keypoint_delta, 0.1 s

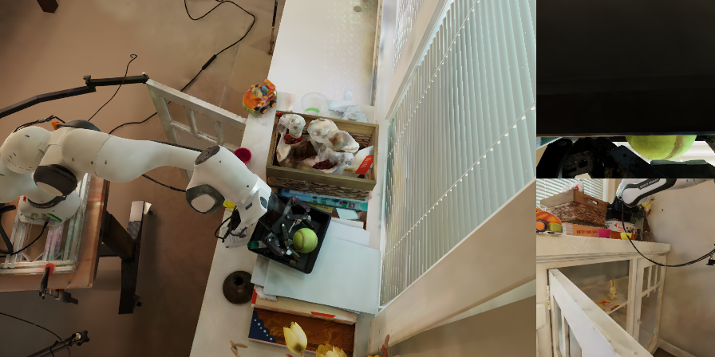R 102 997 325, 70 58 -42, 51 1 86, 83. Camera 1150, 0 89 45, 100 -1 0

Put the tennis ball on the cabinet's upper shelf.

R504507497501504500502501510
